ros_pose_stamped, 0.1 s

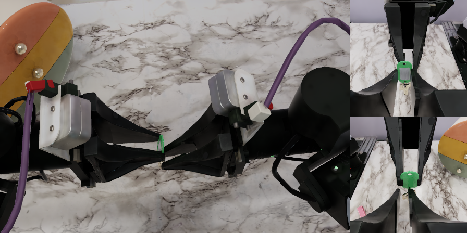R 298 -1 250, -2 100 -1, 100 2 -2, 14. L 305 21 277, 0 -100 -1, -100 0 3, 21. Camera 142 0 754, 38 -2 -92, -10 -99 -2
right_pose: {position: {x: 0.2979, y: -0.0008, z: 0.2495}, orientation: {x: -0.504, y: -0.503, z: -0.485, w: 0.507}}
right_gripper: {position: 0.0144}
left_pose: {position: {x: 0.3050, y: 0.0213, z: 0.2766}, orientation: {x: 0.509, y: -0.495, z: 0.491, w: 0.505}}
left_gripper: {position: 0.0205}

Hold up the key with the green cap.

right_pose: {position: {x: 0.3020, y: 0.0008, z: 0.2515}, orientation: {x: -0.505, y: -0.497, z: -0.494, w: 0.503}}
right_gripper: {position: 0.0145}
left_pose: {position: {x: 0.3049, y: 0.0213, z: 0.2767}, orientation: {x: 0.508, y: -0.495, z: 0.491, w: 0.505}}
left_gripper: {position: 0.0000}
